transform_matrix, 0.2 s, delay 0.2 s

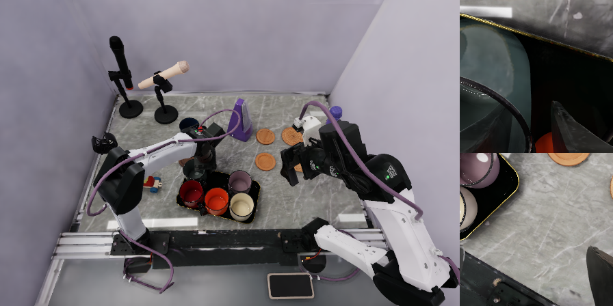R 170 -202 303, 60 36 -71, 51 -86 0, 88. L 268 77 75, 26 1 -97, 4 -100 0, 29. Camera -124 7 858, 51 -3 -86, -2 -100 2
right matrix: 0.614 0.509 0.603 0.170 0.362 -0.861 0.358 -0.202 0.701 -0.002 -0.713 0.303; gripper: 0.088
left matrix: 0.966 0.036 0.255 0.268 0.034 -0.999 0.009 0.077 0.255 0.000 -0.967 0.075; gripper: 0.029

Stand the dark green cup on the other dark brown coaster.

right matrix: 0.614 0.508 0.604 0.170 0.361 -0.861 0.358 -0.202 0.702 -0.002 -0.712 0.303; gripper: 0.089
left matrix: 0.967 0.038 0.251 0.268 0.035 -0.999 0.018 0.079 0.252 -0.008 -0.968 0.072; gripper: 0.030
